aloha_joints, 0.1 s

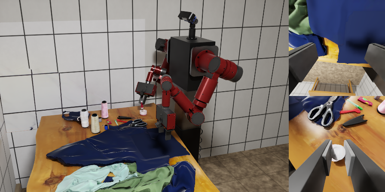R joints 105 -76 28 124 4 -87 -152, 284 -196 102, 44 37 -82, 64 -77 0, 19. L joints -114 -89 106 -116 -11 138 -23, 379 438 162, 1 0 -100, 1 -100 0, 78. Camera 945 1678 875, -32 -88 -34, -94 34 0
[-1.989, -1.553, 1.853, -2.032, -0.189, 2.413, -0.403, 0.99, 1.832, -1.334, 0.482, 2.162, 0.073, -1.512, -2.645, 0.24]

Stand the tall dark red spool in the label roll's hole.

[-1.989, -1.553, 1.853, -2.032, -0.189, 2.413, -0.403, 0.99, 1.818, -1.324, 0.444, 2.165, 0.046, -1.499, -2.619, 0.18]
